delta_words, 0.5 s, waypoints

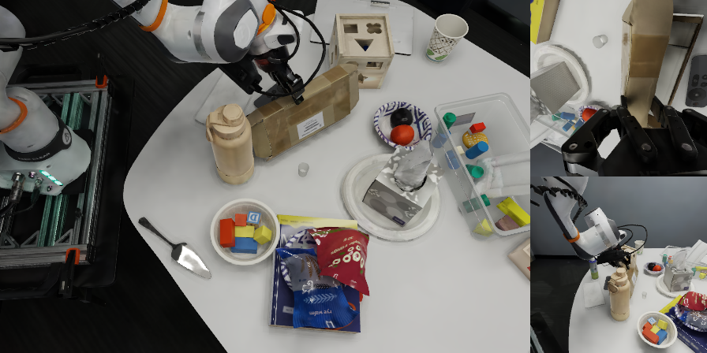R 66 751 567, 40 91 -12, -51 33 79, 39. Camera 909, 0 90 43, 100 0 0

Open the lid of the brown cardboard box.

R right 50 up 14 near 48 tipaway 20 cw 3 tipleft 14 close 10
